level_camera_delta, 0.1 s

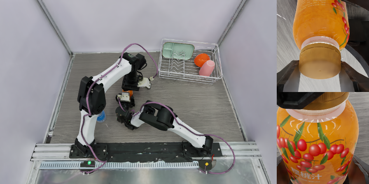R -89 830 460, 13 0 99, 99 -1 -13, 57. L -87 743 466, -2 100 2, -17 2 -99, 39. Camera 852, -2 87 50, 100 2 0

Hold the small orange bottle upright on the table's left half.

R500500500500500500486 L502497497499522498489
